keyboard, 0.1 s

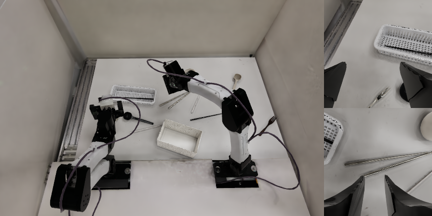R 56 824 580, -18 81 56, 92 -6 38, 30. L -274 816 470, -24 17 96, 97 8 23, 92. Camera 951, 0 87 49, 100 0 0

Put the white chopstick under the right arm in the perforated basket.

R> d25 f1 s2 i2 e9 j1
